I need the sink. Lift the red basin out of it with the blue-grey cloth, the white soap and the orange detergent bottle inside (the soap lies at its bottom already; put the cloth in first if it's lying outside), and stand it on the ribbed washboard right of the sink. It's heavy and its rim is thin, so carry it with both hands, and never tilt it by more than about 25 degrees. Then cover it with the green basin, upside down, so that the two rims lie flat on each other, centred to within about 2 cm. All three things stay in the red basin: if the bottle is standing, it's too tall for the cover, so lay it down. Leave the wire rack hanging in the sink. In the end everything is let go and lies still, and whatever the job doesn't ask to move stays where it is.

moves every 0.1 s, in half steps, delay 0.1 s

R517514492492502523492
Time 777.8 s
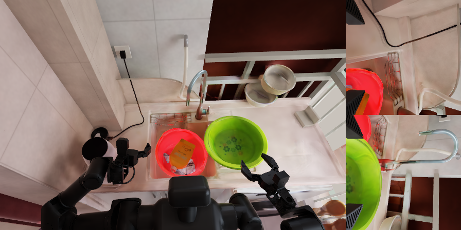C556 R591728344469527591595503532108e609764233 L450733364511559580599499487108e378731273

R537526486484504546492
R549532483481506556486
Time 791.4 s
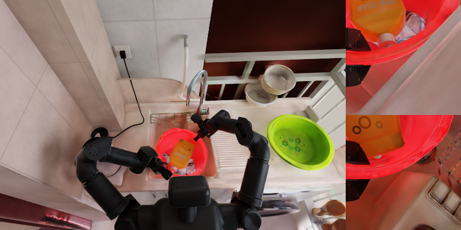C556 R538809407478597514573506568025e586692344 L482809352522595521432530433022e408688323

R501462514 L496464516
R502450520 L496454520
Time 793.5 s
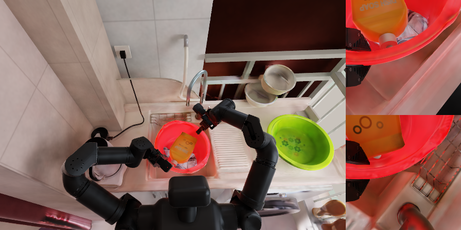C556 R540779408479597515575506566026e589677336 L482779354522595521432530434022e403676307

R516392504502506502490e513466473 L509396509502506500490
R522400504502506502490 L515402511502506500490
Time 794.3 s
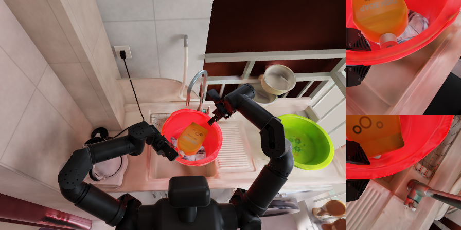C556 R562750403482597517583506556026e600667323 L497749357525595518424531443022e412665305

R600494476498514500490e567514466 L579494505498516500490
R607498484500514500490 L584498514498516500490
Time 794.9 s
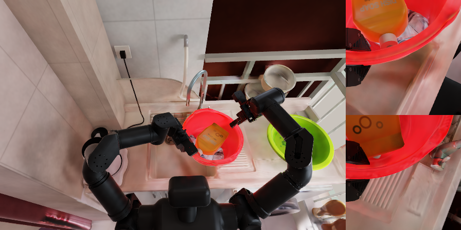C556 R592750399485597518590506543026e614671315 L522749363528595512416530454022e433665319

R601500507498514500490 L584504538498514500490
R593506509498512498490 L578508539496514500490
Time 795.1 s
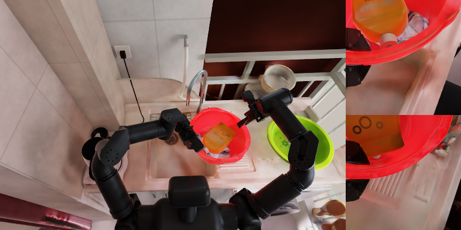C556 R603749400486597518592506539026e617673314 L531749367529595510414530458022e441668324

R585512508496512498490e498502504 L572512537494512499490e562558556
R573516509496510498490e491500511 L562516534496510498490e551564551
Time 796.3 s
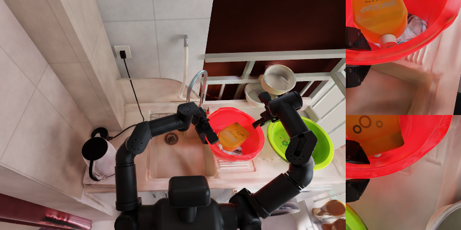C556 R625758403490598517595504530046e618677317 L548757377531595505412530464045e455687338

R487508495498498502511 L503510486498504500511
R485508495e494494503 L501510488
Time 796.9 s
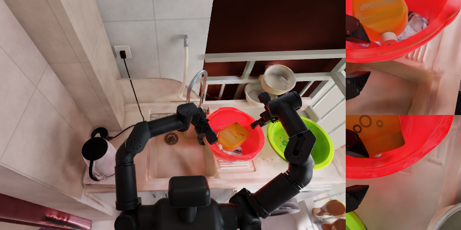C556 R624758402489598516595505530052e618676317 L548758376531595504411530465052e455688339

R496502498
hold
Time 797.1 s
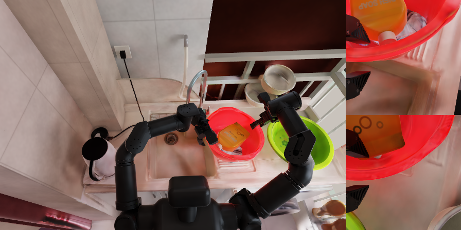C556 R623759402489598516595506531052e618676317 L548758376531595504411530465052e455688339

hold
hold
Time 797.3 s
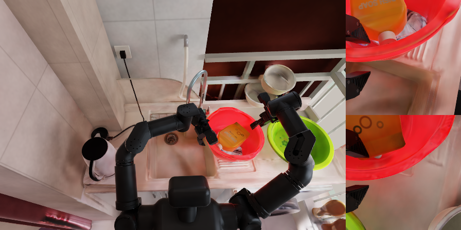C556 R623759402489598516595506530052e618676317 L548758376531595504411530465052e455688339

hold
R504464496 L486466499
R507428489 L474432498
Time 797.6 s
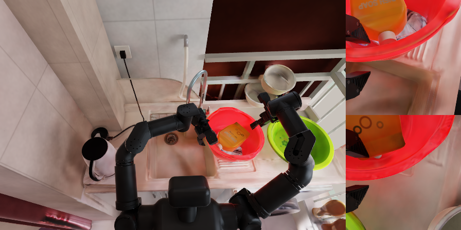C556 R623757401488598515595507531052e617675316 L547757375530595503411529465052e454686338

R523414484510504499500 L458424498
R532424475518508500500 L445438495500500496500
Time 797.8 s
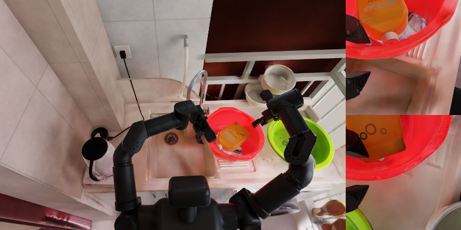C556 R626746399489597520595504529052e619672311 L541747375531595503411530465052e448683336

R546442457533514505500 L425458493499500494515
R551452449545516508500 L413472490501500492515
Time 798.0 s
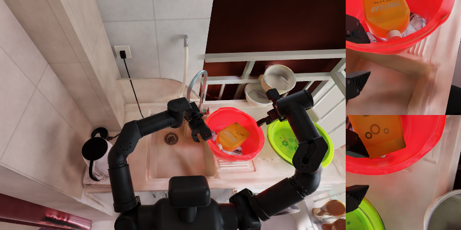C556 R633741394492594532597501524052e629677298 L533743375533594503412532464059e439682334

R554464435551518513500 L401484489501500492521
R552468433556520515500e587660335 L397490490499502494514
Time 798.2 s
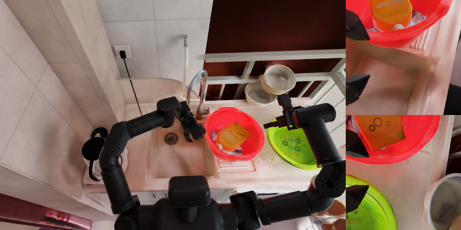C556 R638739388492590543598500518052e636685289 L525742374535594504413534465068e432682332

R548472431556524521500e531584298 L397492490499502494519
R566474409559532527500e495552257 L394492488501500494514
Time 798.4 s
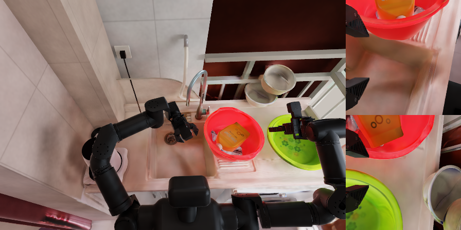C556 R641735385492583555599500515052e640691275 L512741373538593504414536465081e419683327

R583492378556542539500e471558240 L394490488501500494519
R593508357553550553500e454576243 L396490488499500492514
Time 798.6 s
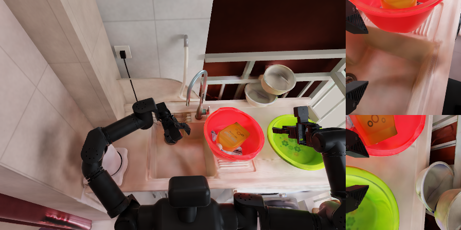C556 R645732381493577563600502510052e639692262 L503740372539592504414538465089e412685324

R594518348550552562500e438592269 L397490490499500492519
R587520357544548558500e428594314 L395492492499500494514
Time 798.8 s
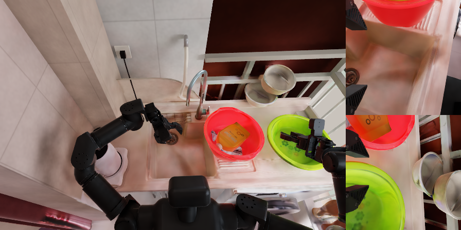C556 R653733367490564576598520496052e634698243 L492739371542591504415540465099e404688319

R571518383532538545500e434576376 L439494494502500496509
R554508411528530538500 L482498500e489496487
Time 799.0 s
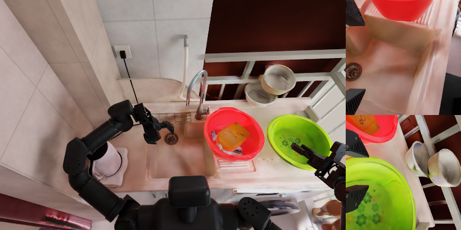C556 R661734355492552585591538485052e628706228 L484739371543590504416542465108e400690316

R553516421526530540500 Le502490496
R552524429526530544500
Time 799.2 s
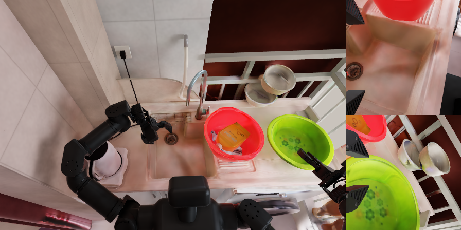C556 R667736345495541591581556480052e621713220 L484739371543590504416542465108e399690315

R546536439529528548500
R543546446529528550500
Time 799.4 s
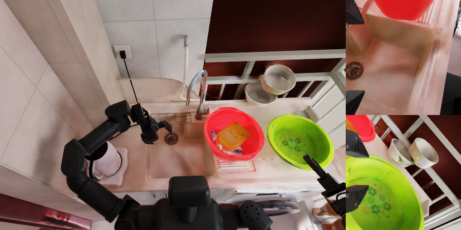C556 R672739339498530595567571479052e617720216 L484739371543590504416542465108e399689315

R538554452529526553500
R538556456529526553500
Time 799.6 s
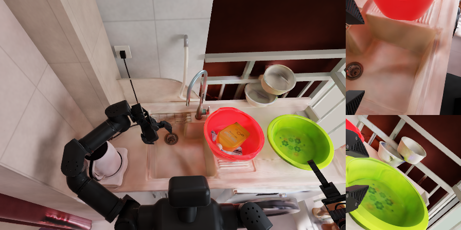C556 R675743335501522598555581481052e614725215 L484739371543590504416542465108e399689315

R531560467527522556500
R524564478527518556500
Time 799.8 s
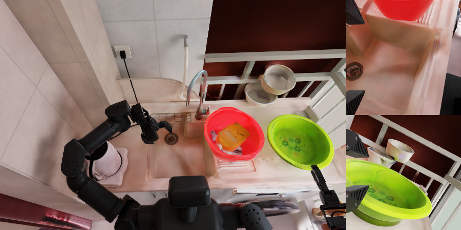C556 R678750331507510599531594488052e612732214 L484738371543590504416542465108e399689315

R516570495526512558500
R509574507524508560500e512534521
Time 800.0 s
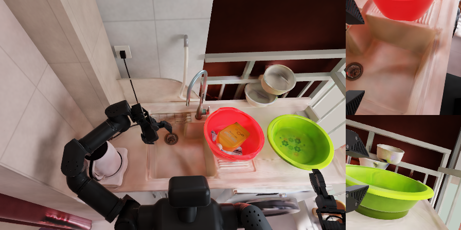C556 R680755331509504599515599495052e612735215 L484738371543590504416542465108e399689315

R501548510511502535500e511514515
R498522504501500510500
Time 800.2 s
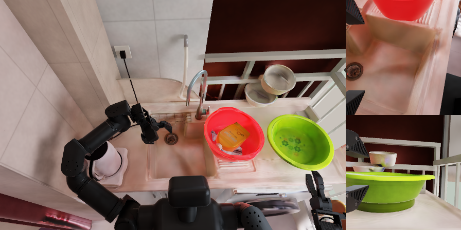C556 R680761332510500599500600500052e612737216 L484738371543590504416542465108e399689315

hold
hold
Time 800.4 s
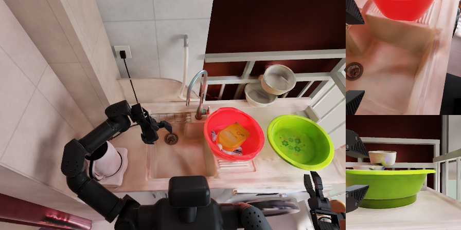C556 R680761332510500599500600500052e613738217 L484739371543590504416542465108e399689315

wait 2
R500500522500500500492
R502498544500500500492
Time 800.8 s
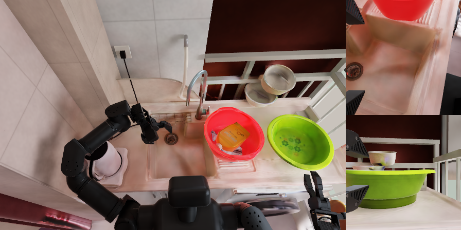C556 R681761334511500599500600500049e614738218 L484739371543590504416542465108e399689315

R497496551500498500482
R496496543500498500485
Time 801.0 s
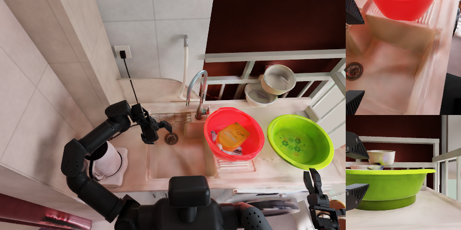C556 R681761339511500599500600500040e615739219 L484739371543590504416542465108e399689315

R499498528500498500470
R498498518500498500476
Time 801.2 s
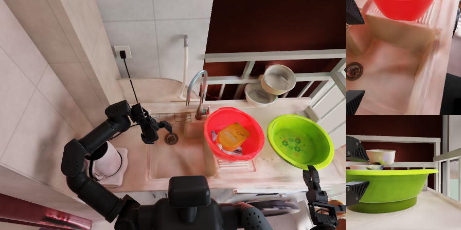C556 R680760341510500599500600500029e616739220 L484739371543590504416542465108e399689315

R501498508500500500472
R500498502500500500482
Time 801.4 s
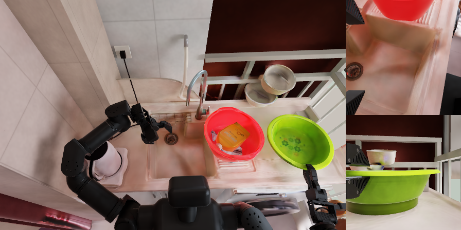C556 R681761342510501599499600499010e616739220 L484739371543590504416542465108e399689315

R498490502502500498491
R498482502500500498493
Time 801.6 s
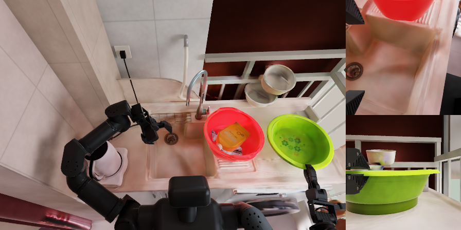C556 R681760342510501599500600500007e616739220 L484739371543590504416542465108e399689315

R500462502500500500494
R500446500502500500494
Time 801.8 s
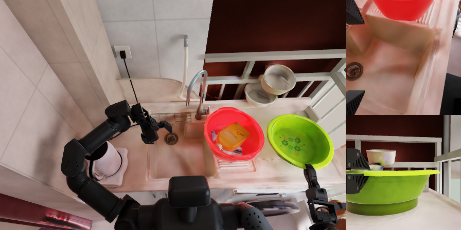C556 R680758342510501599499600499005e616738220 L484739371543590504416542465108e399689315

R502462498
R502482498
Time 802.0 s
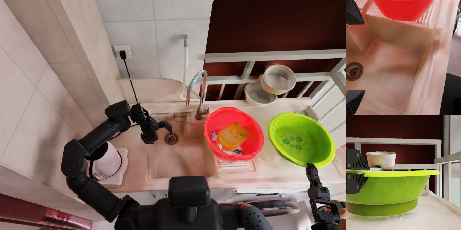C556 R680754342510501599499600499005e616737219 L484739371543590504416542465108e399689315

R500492500
R502492500
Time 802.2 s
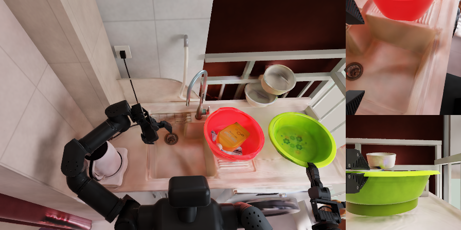C556 R681754342510501599499600500005e616737219 L484739371543590504416542465108e399689315

R502492500
R502492500
R500492500
R500496500
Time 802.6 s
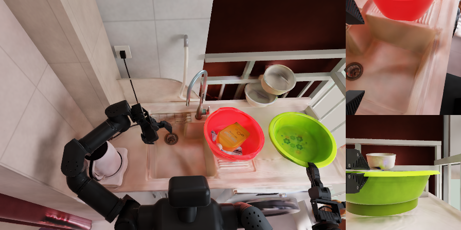C556 R681753342510500599500600500005e616737219 L484739371543590504416542465108e399689315

hold
hold
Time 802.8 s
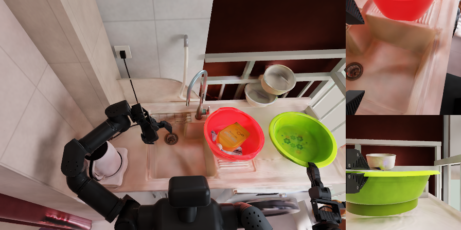C556 R681753342510500599500600500005e616736219 L484739371543590504416542465108e399689315

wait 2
R498454500497498470496
R496410500494496440496
R494390501497494426496
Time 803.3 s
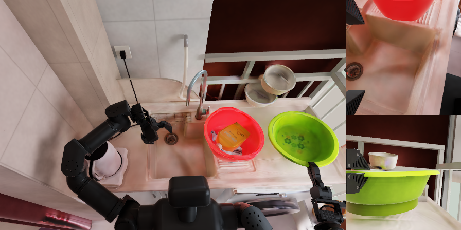C556 R680745342509500600521598498005e616735218 L484739371543590504416542465108e399689315

R492402501497494424496
R488414501501492424496
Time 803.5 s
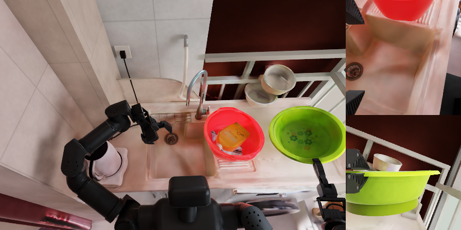C556 R678733342505500600554584498005e616733218 L484739371543590504416542465108e399689315

R486420503503490421496
R483432508502490417496e504492500
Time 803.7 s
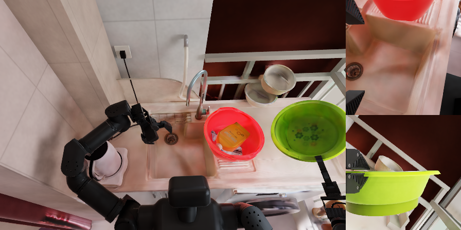C556 R677726343500498600576565501005e616733218 L484739371543590504416542465108e399689315

R479438510504488415496e506494503
R471448513504486415496
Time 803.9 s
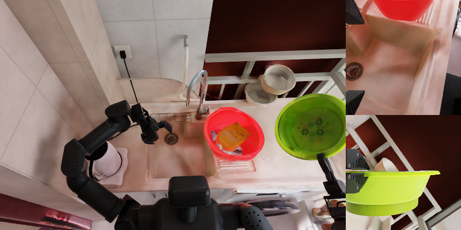C556 R674721344494498600593537506005e616733218 L484739371543590504416542465108e399689315

R469450513506486417496
R455452514512484416496
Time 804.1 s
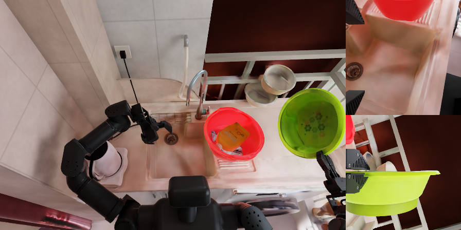C556 R672717344490499599598515510005e617734219 L484739371543590504416542465108e399689315

R445458517516484416496
R432470521519484420496
